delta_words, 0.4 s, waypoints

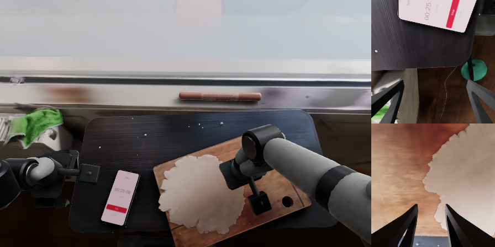R 116 684 168, 1 100 0, -94 1 -35, 39. L -330 616 139, -1 100 -3, -2 -3 -100, 89. Camera 750, -4 89 45, 100 5 0

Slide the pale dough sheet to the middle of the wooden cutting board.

R down 2 near 1 tipleft 1 open 1
